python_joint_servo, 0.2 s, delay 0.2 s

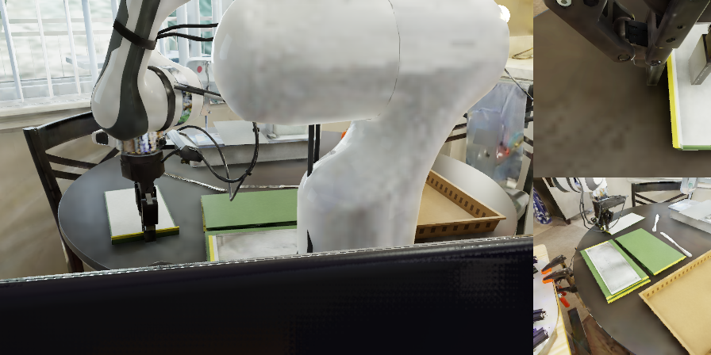R joints 9 30 16 -131 -21 160 -59, 459 241 17, 0 0 -100, 98 21 0, 27. Camera -407 143 433, 93 -14 -34, -15 -99 0
arm.servo_j([0.164, 0.531, 0.273, -2.280, -0.360, 2.787, -1.026])
arm.gripper.move(0.027)

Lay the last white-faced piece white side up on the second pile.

arm.servo_j([0.163, 0.530, 0.274, -2.282, -0.367, 2.788, -1.013])
arm.gripper.move(0.000)
